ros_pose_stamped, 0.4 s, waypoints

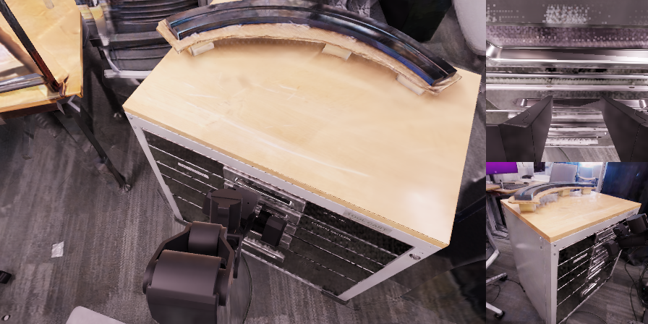R 399 92 -153, 81 0 -59, 2 -100 2, 43. Camera 107 -30 591, 45 23 -87, 46 -89 0
pose: {position: {x: 0.3994, y: 0.0915, z: -0.1532}, orientation: {x: 0.892, y: 0.013, z: 0.453, w: 0.006}}
gripper: {position: 0.0427}

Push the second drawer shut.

pose: {position: {x: 0.3847, y: 0.0930, z: -0.1461}, orientation: {x: 0.893, y: 0.016, z: 0.450, w: 0.008}}
gripper: {position: 0.0439}
